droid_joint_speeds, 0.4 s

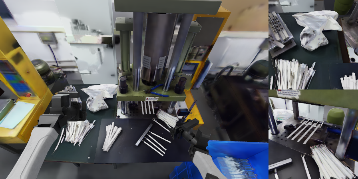R joints -22 70 22 25 -47 -17, 328 -291 171, 86 43 -26, 45 -89 0, 69. L joints -1 73 71 -40 0 0, 342 275 284, 74 -1 -67, -1 -100 1, 74. Camera -47 -7 909, 69 -4 -72, -2 -100 3

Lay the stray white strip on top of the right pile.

[0.06, 0.39, -0.08, 0.53, -0.04, 0.07, 0.08, 0.00, 0.00, 0.00, 0.00, 0.00, 0.00, 0.00]
